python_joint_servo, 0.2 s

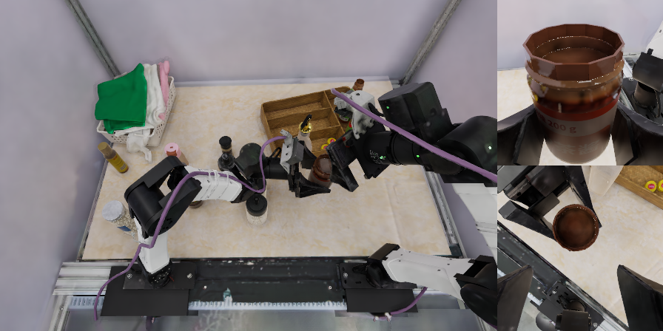R joints 34 66 97 -81 -5 -5, 183 -171 334, 46 43 -78, 65 -76 -3, 86. L joints -51 110 55 69 48 -11, 209 -153 216, -17 -97 16, -99 17 2, 61. Camera -110 22 860, 49 3 -87, 0 -100 -4
right.servo_j([0.597, 1.157, 1.696, -1.414, -0.082, -0.080])
right.gripper.move(0.086)
left.servo_j([-0.893, 1.928, 0.961, 1.203, 0.843, -0.186])
left.gripper.move(0.061)

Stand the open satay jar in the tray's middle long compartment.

right.servo_j([0.621, 1.123, 1.611, -1.409, -0.074, -0.115])
right.gripper.move(0.087)
left.gripper.move(0.047)
